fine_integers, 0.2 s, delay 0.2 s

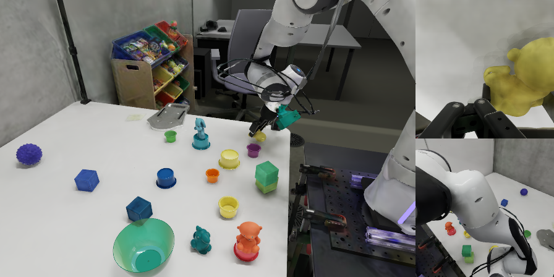R 387 -445 37, 37 -16 -92, 51 86 5, 56. Camera 349 561 659, 21 -81 -55, -97 -25 0
38720,-44465,3672,7368,26317,-776,5640

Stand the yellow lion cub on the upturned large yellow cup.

39719,-40389,7703,10787,26166,2713,1576
